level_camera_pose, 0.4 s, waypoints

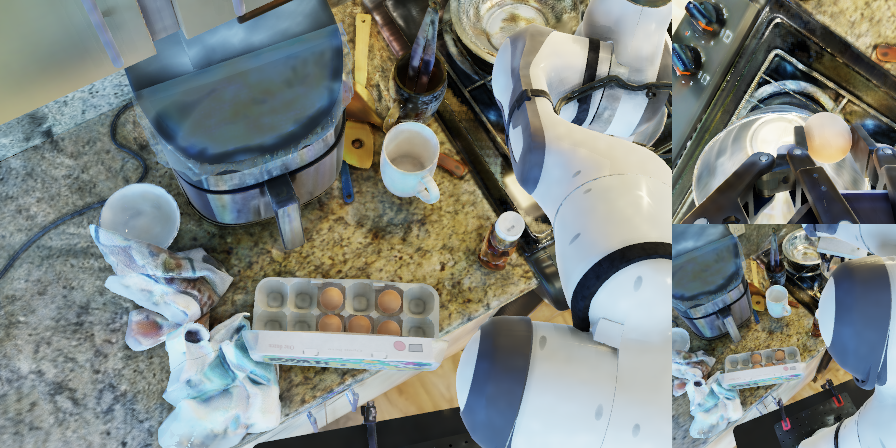R 328 1082 518, 2 100 1, -87 1 49, 36. Camera 1284, 0 95 32, 100 0 0
R582771380502600501413501549036

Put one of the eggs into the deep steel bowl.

R595772395500600500408500538026
